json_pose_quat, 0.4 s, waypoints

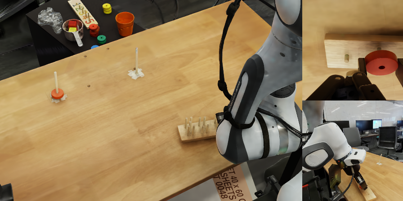R 414 -92 45, 41 -10 -91, 22 98 -1, 37. Camera -156 437 1003, 59 -28 -76, -44 -90 0
{"arm": {"position": [0.414, -0.092, 0.045], "rotation": [0.213, 0.108, 0.971, -0.027], "gripper": 0.037}}

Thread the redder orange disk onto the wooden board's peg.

{"arm": {"position": [0.414, -0.092, 0.040], "rotation": [0.216, 0.108, 0.970, -0.025], "gripper": 0.000}}
